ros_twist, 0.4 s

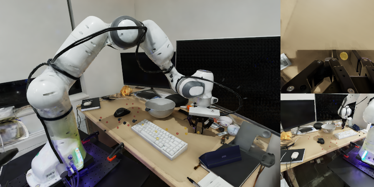R 529 -416 13, 0 0 -100, -25 97 0, 31. Camera -217 -560 503, 76 56 -34, 58 -81 -4

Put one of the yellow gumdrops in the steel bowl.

twist: {linear: {x: 0.000, y: 0.001, z: -0.002}, angular: {x: -0.01, y: 0.01, z: 0.00}}
gripper: {position: 0.000}
